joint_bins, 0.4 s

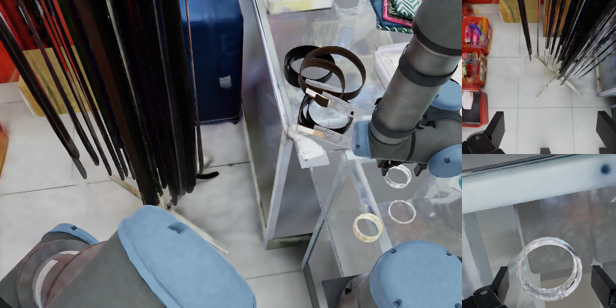R joints -105 -133 -132 -5 90 -6, 377 -545 27, 0 0 -100, -17 -99 0, 80. L joints -44 -55 -112 -84 70 41, 377 370 608, 47 -2 -88, 0 -100 2, 88. Camera -152 -15 1032, 54 -9 -83, -16 -99 0

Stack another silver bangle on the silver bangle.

127 126 131 125 130 127 163 128 128 128 128 128 128 255
